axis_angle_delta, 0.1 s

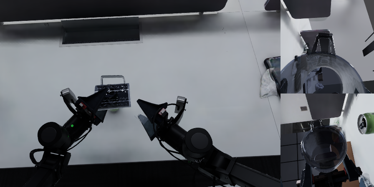R 277 17 264, 69 71 -10, -14 -1 -99, 88. L 335 120 254, 71 -70 5, -7 0 100, 75. Camera 67 21 864, 40 -1 -91, -6 -100 -2

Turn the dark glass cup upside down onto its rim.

right rotation: 0.77 -0.63 -0.13 0.1
left position: 0.0 0.0 0.0; rotation: 0.54 -0.77 0.34 0.1; gripper: 3.5
